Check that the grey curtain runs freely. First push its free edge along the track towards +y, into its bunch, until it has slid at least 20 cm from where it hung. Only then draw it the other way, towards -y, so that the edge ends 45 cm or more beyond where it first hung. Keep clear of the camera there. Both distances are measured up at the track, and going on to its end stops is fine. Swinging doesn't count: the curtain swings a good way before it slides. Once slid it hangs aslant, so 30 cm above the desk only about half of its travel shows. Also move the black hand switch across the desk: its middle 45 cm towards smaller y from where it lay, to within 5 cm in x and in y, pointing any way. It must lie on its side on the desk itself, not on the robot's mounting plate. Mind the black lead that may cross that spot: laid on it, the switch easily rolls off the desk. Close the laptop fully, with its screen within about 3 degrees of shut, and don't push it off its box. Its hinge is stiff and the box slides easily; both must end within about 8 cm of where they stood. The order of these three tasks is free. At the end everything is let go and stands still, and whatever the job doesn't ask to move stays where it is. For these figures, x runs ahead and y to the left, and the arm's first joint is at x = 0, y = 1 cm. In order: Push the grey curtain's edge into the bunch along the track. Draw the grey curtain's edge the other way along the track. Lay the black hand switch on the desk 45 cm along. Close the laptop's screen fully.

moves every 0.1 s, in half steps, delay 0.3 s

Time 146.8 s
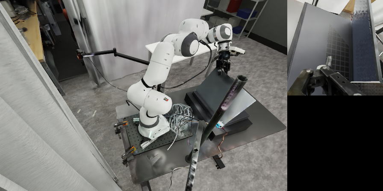C548 R642668440497571430415461464083e546597424

R570580544543512472500
R557572539538510475500
R551580535538510475500
R547586532538510475500
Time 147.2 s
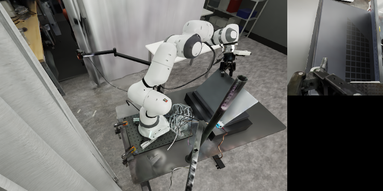C548 R652674442501581441411474462088e550597422

R538578529534510479500
R530588527536512481500
R526594524538512483500
R518586524533512487500
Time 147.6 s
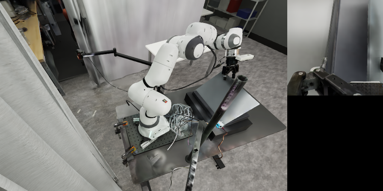C548 R660683445508588453410487460088e552598420

R512588521529512491500
R506590521524512496500e509516507
R502586522518510496500e507520515
R500582522514508495500
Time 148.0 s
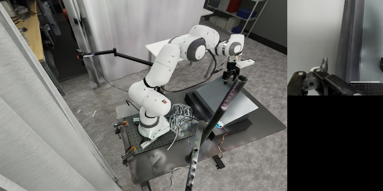C548 R666693446511593464409495459088e555599419

R498570522510506495500
R494558520510506495500
R494546520510508495500
R492540519510508495500
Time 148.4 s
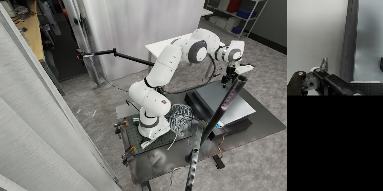C548 R667703447511594467408496460088e557602420

R492538519510508497500e490508519
R490536517510508497500e488508519
R492536517510508495500
R492536519507506495500
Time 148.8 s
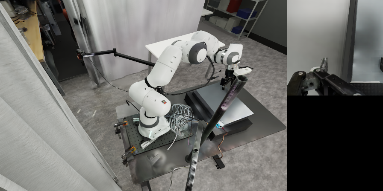C548 R668708447510594468408496460088e558605421

R492540517507506495500
R492546519507506495500
R492552517508506495500
R492558517508508495500
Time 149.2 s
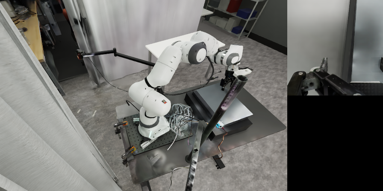C548 R668709447510594468408496460088e558605422

R492558517509508493500
R492564517509508493500
R492570517509508493500
R492570517509508493500e492524527
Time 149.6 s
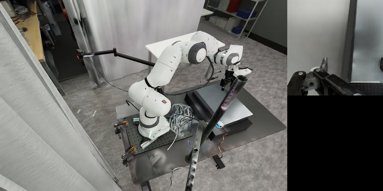C548 R668709447510594468408496460088e558606422

R492570517509508493500e492524527
R492570517507508493500
R492570517507508493500
R492570517509508493500
R492570517508508495500
R492570517508508495500
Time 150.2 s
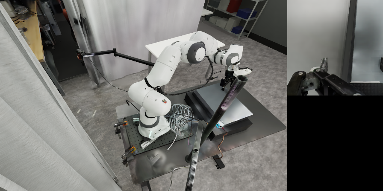C548 R668709447510594468408496460088e557606423

R492570517509508493500
R492570517509508493500
R495522514507506495500
R495474508504504496500
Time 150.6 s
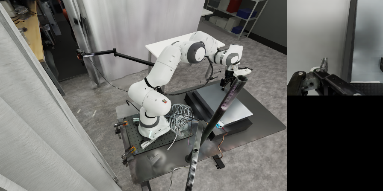C548 R668709447510594468409496460088e557606423

R486428505498504496500
R476382502494502495500
R451348506489504489500
R427334510485506485500
R429376510491508487500
R411390506489510485500
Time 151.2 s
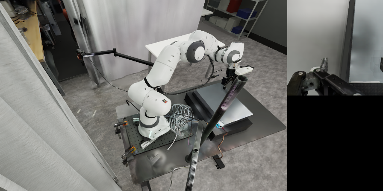C548 R668699446511593464409494459088e554603423

R402396497487514483500
R418422495491512483500
R436452498499512488500
R454480496505510492500
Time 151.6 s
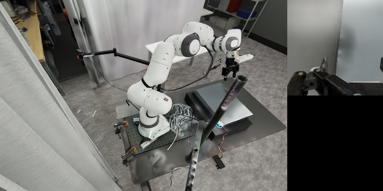C548 R660680447516588455409495459088e546595423

R469496489507510495500
R475498492507510495500
R476496496507508493500
R478496500507506495500
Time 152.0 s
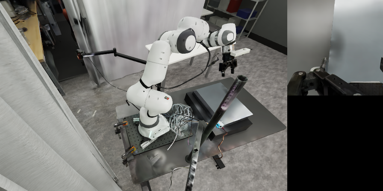C548 R655674448518586452409496460088e540591422

R480502498506504497500
R486510495
R495512492
R501510492
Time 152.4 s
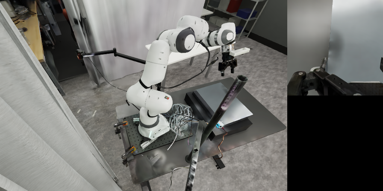C548 R653672448519586453408500462088e538589421

R504506496
R504502500
R504498502
R504498504
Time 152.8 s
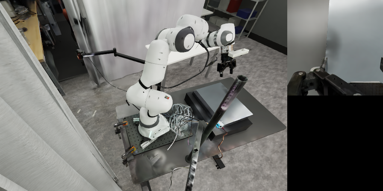C548 R651674447518587454407500463088e537587420

R504498504
R504498502
R504498502
R506498503
R504498502
R504500502
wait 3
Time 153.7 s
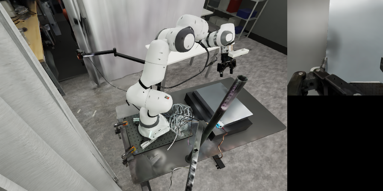C548 R652673447519587454407500463088e537587420

hold
hold
hold
hold
hold
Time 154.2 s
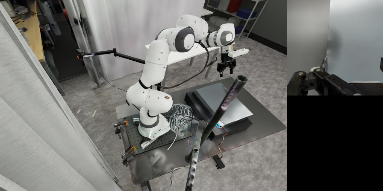C548 R652674448519587454407500462088e537588420

hold
hold
hold
hold
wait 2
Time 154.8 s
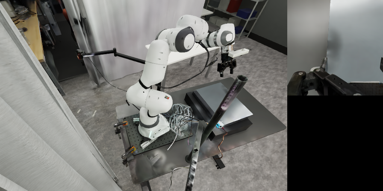C548 R652674447519587454407500463088e538588421

hold
hold
hold
hold
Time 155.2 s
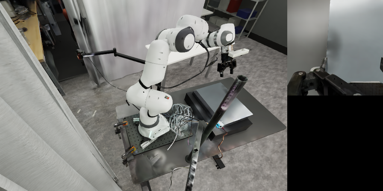C548 R652674447519587454407500463088e538588421

hold
hold
hold
hold
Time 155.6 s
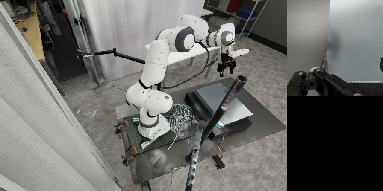C548 R652674447519587454407500463088e538588421

hold
hold
hold
hold
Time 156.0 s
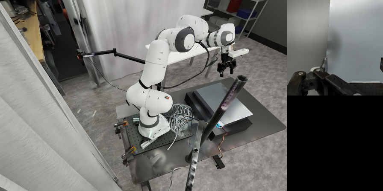C548 R652674447519587454407500463088e538588421

done
